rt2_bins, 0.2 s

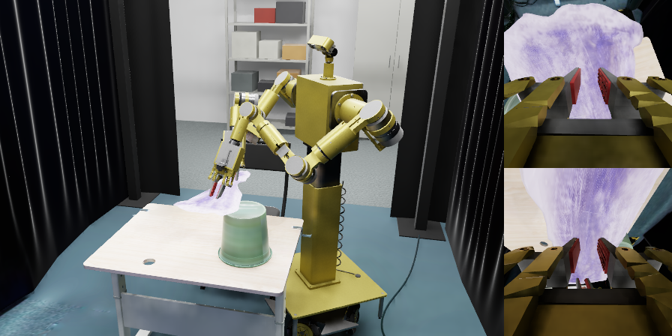R 458 51 271, 21 48 -85, -85 51 8, 26. L 576 206 274, 45 22 -86, 63 -77 13, 25. Camera 978 1745 959, -32 -88 -34, -94 34 0

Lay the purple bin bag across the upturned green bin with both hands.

0 126 130 127 127 128 134 255 121 134 128 127 128 135 255
